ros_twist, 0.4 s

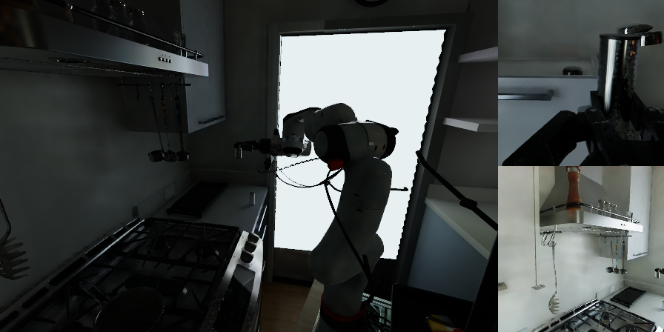R 578 -300 445, 95 31 -1, -31 95 0, 32. Camera -59 660 694, 49 -82 -30, -86 -51 0

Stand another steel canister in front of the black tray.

twist: {linear: {x: 0.018, y: -0.078, z: -0.120}, angular: {x: 0.00, y: 0.00, z: 0.00}}
gripper: {position: 0.000}
